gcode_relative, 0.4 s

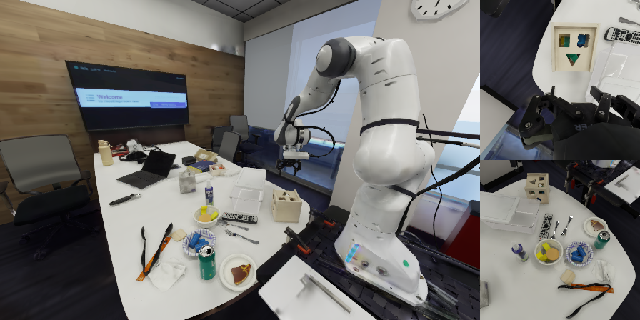R 462 -266 222, 0 0 -100, 69 73 0, 88. Camera -32 574 650, 70 -63 -34, -66 -75 2

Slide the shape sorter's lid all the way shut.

M2
